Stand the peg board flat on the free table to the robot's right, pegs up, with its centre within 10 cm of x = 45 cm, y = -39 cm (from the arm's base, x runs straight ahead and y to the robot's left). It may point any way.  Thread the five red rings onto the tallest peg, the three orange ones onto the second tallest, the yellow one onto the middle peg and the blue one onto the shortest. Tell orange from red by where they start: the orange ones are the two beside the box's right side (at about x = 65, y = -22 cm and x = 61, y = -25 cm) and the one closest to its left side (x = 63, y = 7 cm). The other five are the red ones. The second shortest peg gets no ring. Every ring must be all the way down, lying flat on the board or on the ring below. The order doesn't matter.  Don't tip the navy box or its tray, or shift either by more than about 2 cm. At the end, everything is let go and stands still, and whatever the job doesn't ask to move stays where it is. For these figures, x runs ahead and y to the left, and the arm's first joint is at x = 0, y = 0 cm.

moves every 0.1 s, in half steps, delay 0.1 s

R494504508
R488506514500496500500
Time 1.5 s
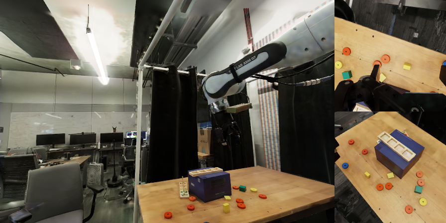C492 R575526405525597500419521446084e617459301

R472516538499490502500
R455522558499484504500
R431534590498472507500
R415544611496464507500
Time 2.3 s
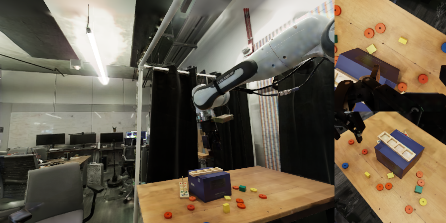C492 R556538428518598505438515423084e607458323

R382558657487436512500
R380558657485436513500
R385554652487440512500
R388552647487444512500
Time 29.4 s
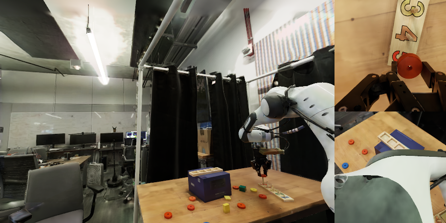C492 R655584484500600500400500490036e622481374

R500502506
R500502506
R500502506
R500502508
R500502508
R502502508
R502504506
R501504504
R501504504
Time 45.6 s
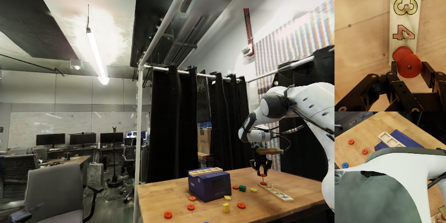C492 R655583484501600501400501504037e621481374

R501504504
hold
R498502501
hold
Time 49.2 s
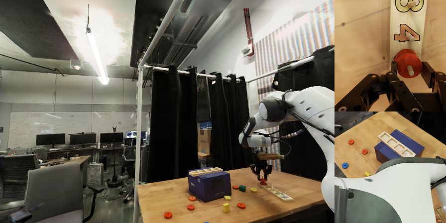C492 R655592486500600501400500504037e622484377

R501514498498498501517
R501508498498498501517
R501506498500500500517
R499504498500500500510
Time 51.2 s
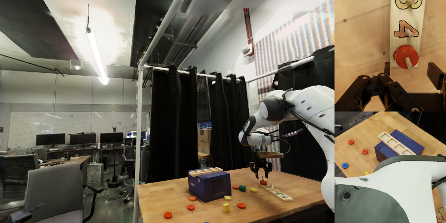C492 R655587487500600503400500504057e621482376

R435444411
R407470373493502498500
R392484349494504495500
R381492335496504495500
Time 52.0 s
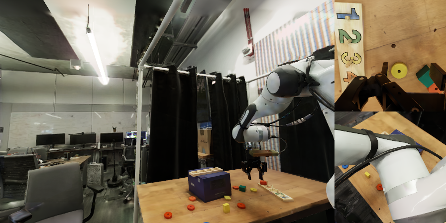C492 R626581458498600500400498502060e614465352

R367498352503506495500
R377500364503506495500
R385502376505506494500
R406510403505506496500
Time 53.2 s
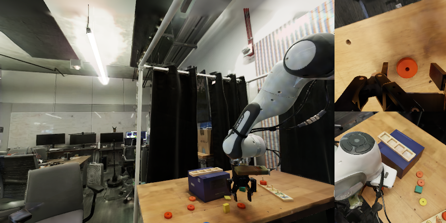C492 R589593428499600501400499502060e609459333

R500494513
R500494513
R500494513
R500494513
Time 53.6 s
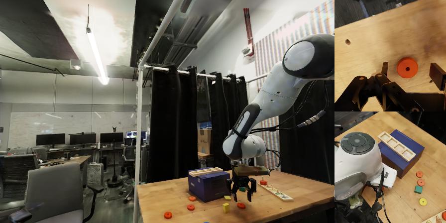C492 R589593428499600501400499503060e609459334

R498496509
R499500504
hold
hold
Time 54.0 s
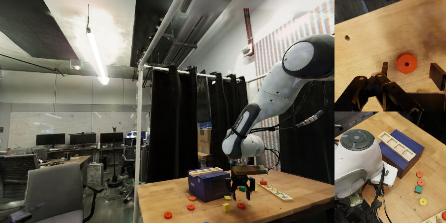C492 R589592430500600502400500505060e609459334

hold
R503498497
R503498497
R503498497
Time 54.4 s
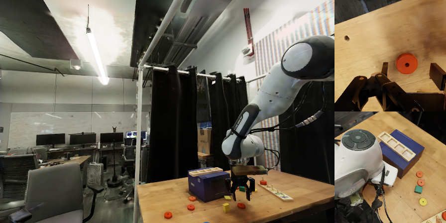C492 R589593430501600502400501505060e609459335

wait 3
R501506502
R500514506
R498524509
R498534513
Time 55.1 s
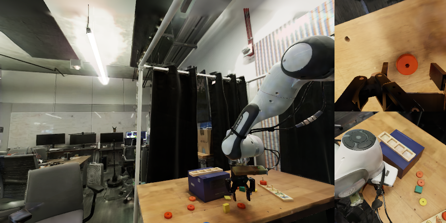C492 R589593430501600501400501505060e609460336

R497538518
R498538520
R498534520
R497530518
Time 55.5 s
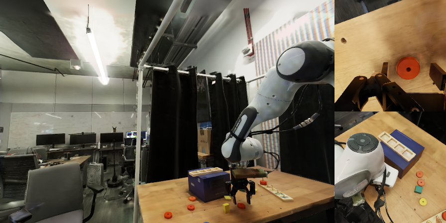C492 R589597430501600500400501505060e608460339

R498522515
R498516513
R500512513
R499508511
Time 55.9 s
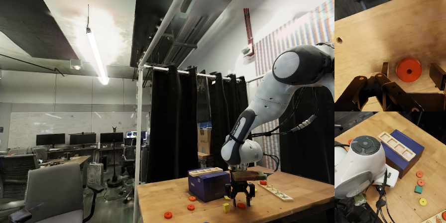C492 R589600431501600499400501505060e608461342

R499506511
R500504508
R500504508504498501460
R500504506502498501460
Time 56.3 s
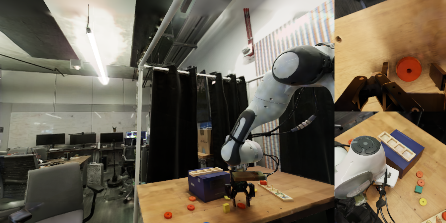C492 R589600431501600500400501504059e607461342

R499504504502498501460
R499504504502500501460
R501504504502500501461
R501504502501500502464
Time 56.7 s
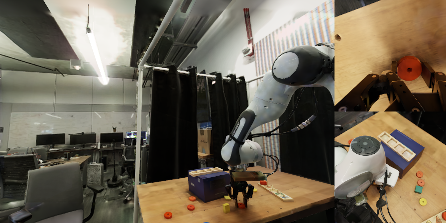C492 R589600432501600501400501504036e607461342

R502504499500498500464
R501504498500498500464
R501504498
R501504498
R501504498
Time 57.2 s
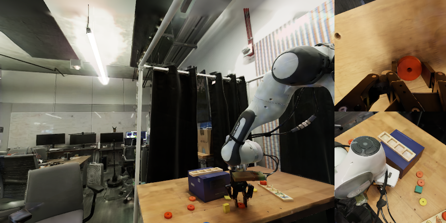C492 R589600432501600501400501504036e607461342

R501504498
R502494491
R502484487
R507454475
R510426465
R531402472
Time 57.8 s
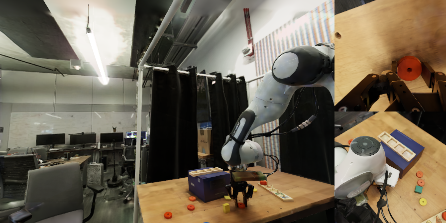C492 R589599432501600501400501504036e608461341

R549386483
R583396519
R610414552
R630436586
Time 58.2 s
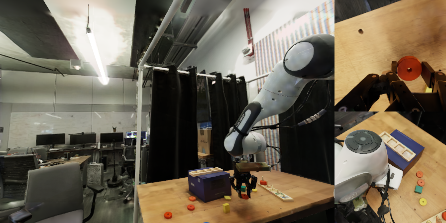C492 R598587434500600503400500504036e611459335

R640454610
R640466625
R637476634494500500490
R630480640492500502490
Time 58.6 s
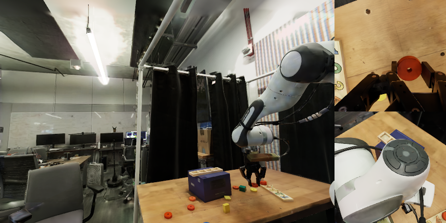C492 R619581447501600504400501504036e613461340

R628480645492500502490
R619480639493500504490
R611478633495500504490
R594482616495500504490
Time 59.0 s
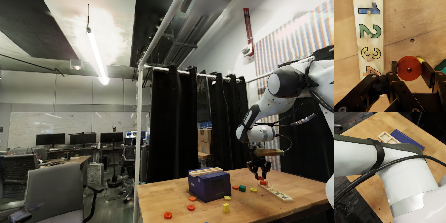C492 R642580467502600503400502504036e616468357

R577486604495500504490
R550496581495500506490
R530506564495500506490
R509510543495500506490
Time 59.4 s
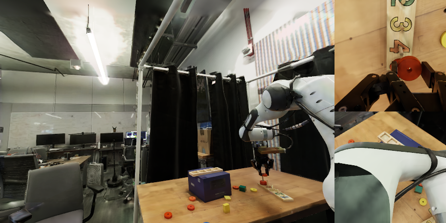C492 R653581478503600502400503504036e619475368

R499508530497500505490
R491496519498500507490
R489486512498502507490
R488484508498502507490
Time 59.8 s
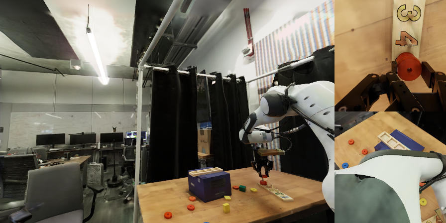C492 R655584482503600502400503503036e620479373

R487484504498502507490
R487484504498502507490
R486484502498502507490
R489484503
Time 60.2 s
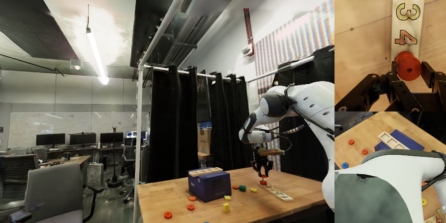C492 R655584483502600501400502504036e620480373

R492488502
R494492502
R496498499
hold
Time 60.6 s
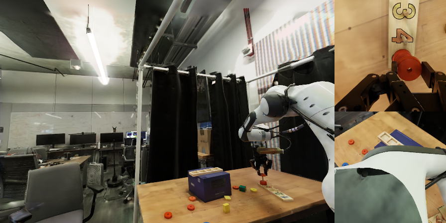C492 R654582483500600501400500504036e621480373

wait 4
R502502501
R505502503
R506502505
R506502506
R504502507
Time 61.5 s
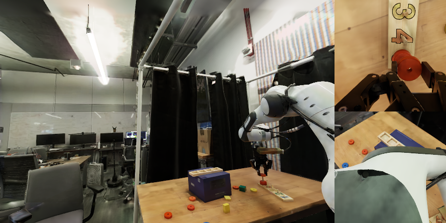C492 R654583483500600501400500504036e621480373

R502502508
R502502508
R502502508
R502502508
R502502508
R502502506
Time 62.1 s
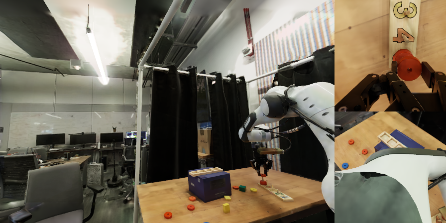C492 R655583484500600501400500504036e621480374

R501502504
hold
R501502502
hold
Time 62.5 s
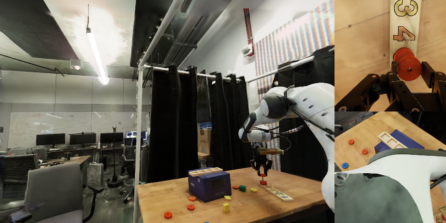C492 R655584484500600501400500504036e621481374

R500502500
R500504500
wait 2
R501502502
R501502502
hold
R501504502
R501504502
R501504502
R501502504
R501506504
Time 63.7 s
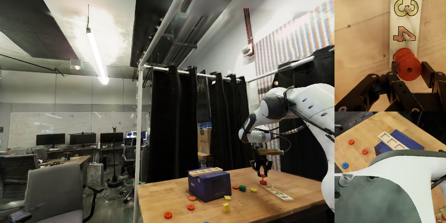C492 R655584484500600500400500504036e621481375

R501508502
R501512502
R501516502
R501512504
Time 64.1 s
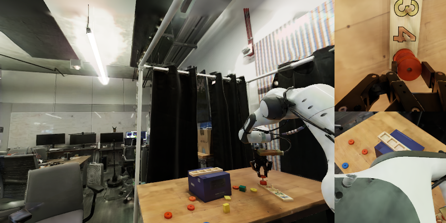C492 R655585484500600500400500504036e621482375

R501508504
R501504504
hold
hold
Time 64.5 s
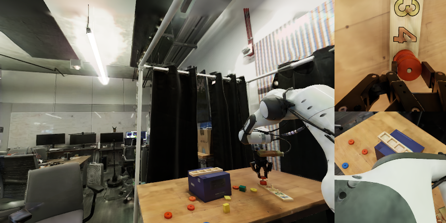C492 R655587485500600500400500504036e621482376

hold
hold
hold
hold
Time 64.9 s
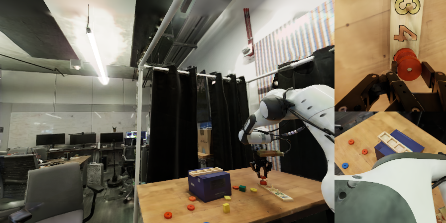C492 R655587485500600501400500504036e621483376

R499506498
R499512498
R499520498
R499524496
R499524496
R498520494
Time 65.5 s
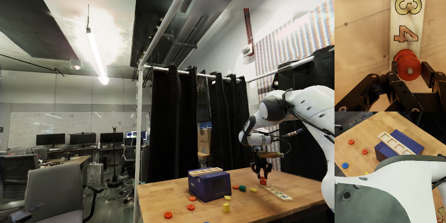C492 R655590486500600501400500504036e622483377

R498512494500500500517
R498506494500500500517
R498502494500500500517
R498500492500500500511
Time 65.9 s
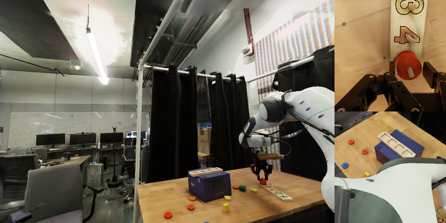C492 R655591486500600501400500504046e622484378

R498500492
R498500492
R498500492
R498498492
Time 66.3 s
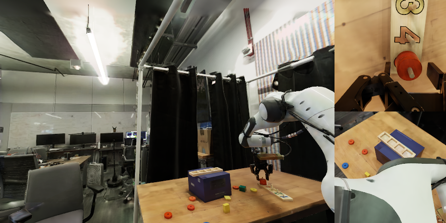C492 R655591486500600501400500504053e622484378

R498496494
R498494494
R499494496
R499494496
R499484496
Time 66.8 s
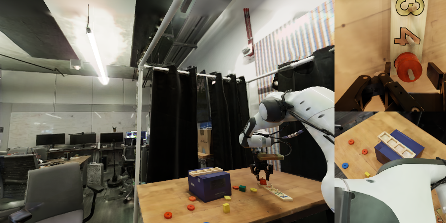C492 R655592485500600501400500504053e622484377

R499474496
R497448497
R496426493
R474418470496500501507
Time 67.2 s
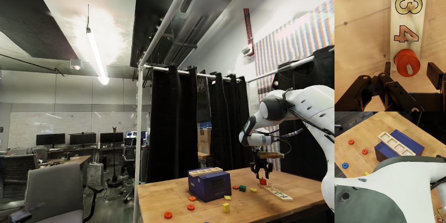C492 R655588486500600503400500504053e621482375

R454416451496500499507
R419428418496500499505
R391442389493500498500
R373450365493502496500
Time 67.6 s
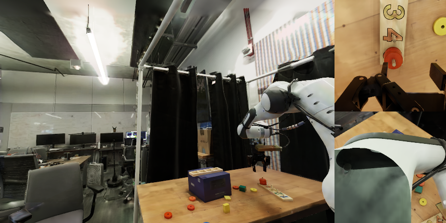C492 R648576481498600504400498503061e619475368

R366454353494504495500
R364454349496506495500
R369452350501506496500
R369456358503506495500
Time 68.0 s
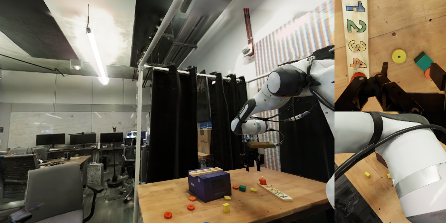C492 R626570463498600500400498501061e614465351

R369460364503506495500
R362474381503506495500
R354484396503506495500
R347500417504508493500
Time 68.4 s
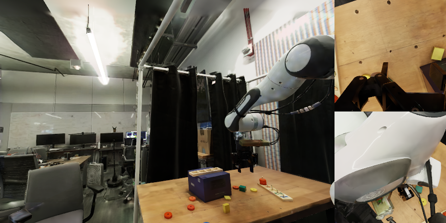C492 R603565443498600499400498501061e612459332

R342512435504508493500
R340526454505508494500
R338534470503508495500
R336544483503508497500
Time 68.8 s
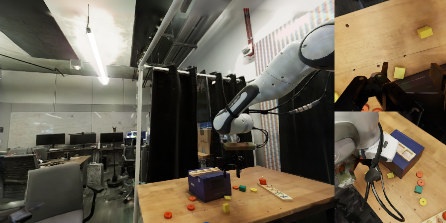C492 R578567431499600500400499501061e610458325

R329550495501508498500
R328556504499508498500
R328558512499508498500
R342554523499508498500
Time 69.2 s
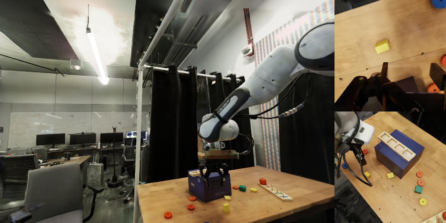C492 R550575424499600502400499501061e604459330

R354552529499506498500
R386554539499506496500
R414556547499508496500
R444562557499508498500
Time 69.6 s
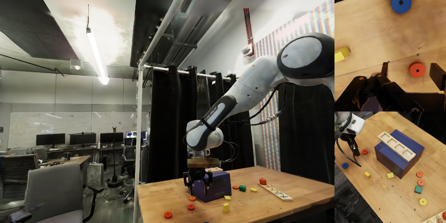C492 R534581423499600501400499501061e599461338

R463566563499508498500
R474556560499508498500
R481546554499506498500
R485528548501506498500
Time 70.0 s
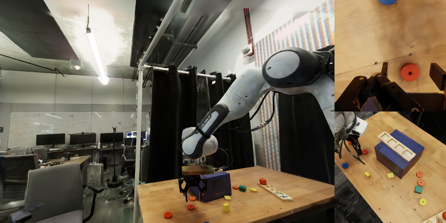C492 R529590426499600500400499501061e595465346

R490514543501506498500
R493506538501506498500
R494502535501508498500
R495504533501508496500
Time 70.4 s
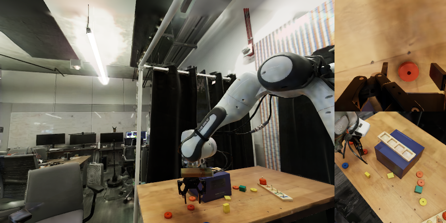C492 R528592428499600500400499501061e593466349

R497504532501508496500
R495506526501506496500
R497504518
R496502507
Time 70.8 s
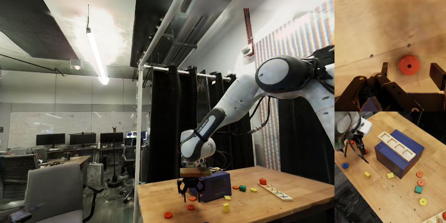C492 R528592431499600502400499504061e593467351

hold
R499496496
R500496494
R503496495
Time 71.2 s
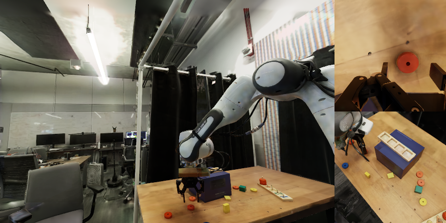C492 R527593432501600501400501505061e592468353

R505496496
R505496496
R505496496
R503496497
R503496497
R501506498
R500514500
R499524502
R495534506
R492540509
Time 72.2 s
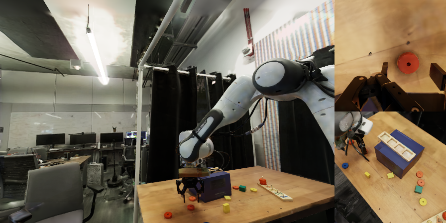C492 R527593432501600501400501504061e592468353

R489544512
R486542515
R486540515
R486532515
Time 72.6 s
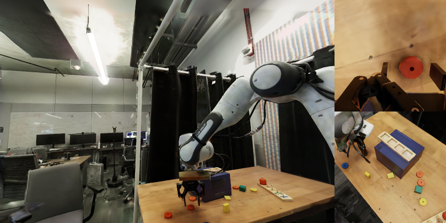C492 R528597432502600500400502504061e591469354

R486524515
R485518513
R485514513
R485512513
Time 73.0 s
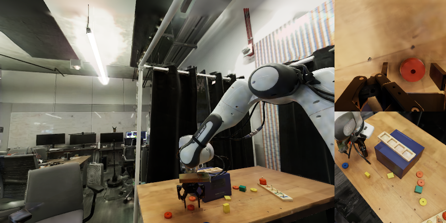C492 R528599432502600500400502504061e590470356

R488510510
R492508507501500502460
R495506506501500502460
R499502502500500500460
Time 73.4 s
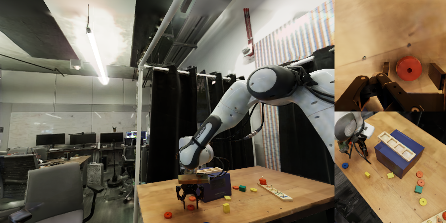C492 R526600433501600501400501504053e590471357

R500500500500500500460
R501502496498500501461
R503504495498500501464
R503504495498500501464
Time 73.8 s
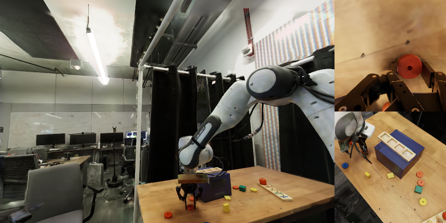C492 R526600434501600502400500504036e590471357

R503504495498500501464
R503504495
R503504495
R503504495
R503504495
R503494491
R505484488
R508454479
R511426467
R516404457
R522388449
R554394452
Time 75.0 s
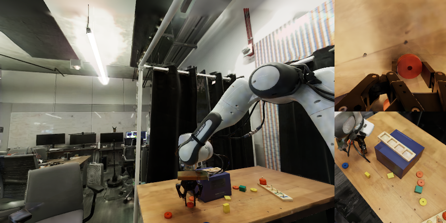C492 R526593433500600501400500506036e592468353

R585404457
R634422472
R671434484
R696442491
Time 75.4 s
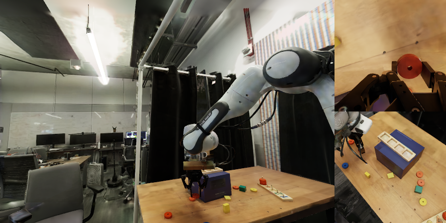C492 R536584431500600501400500506036e597464344

R703446493
R700446492
R694446492
R687450502
